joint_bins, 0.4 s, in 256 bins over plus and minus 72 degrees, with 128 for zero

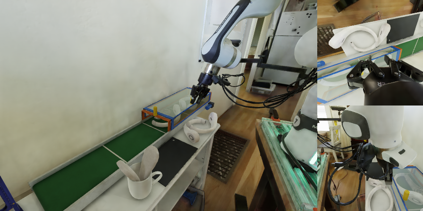R joints -82 23 44 -145 14 168 -24, 415 -248 170, 29 17 -94, 45 84 29, 54. Camera 318 571 514, 33 -85 -42, -93 -36 0

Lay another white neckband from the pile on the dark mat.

127 124 112 126 135 122 154 156
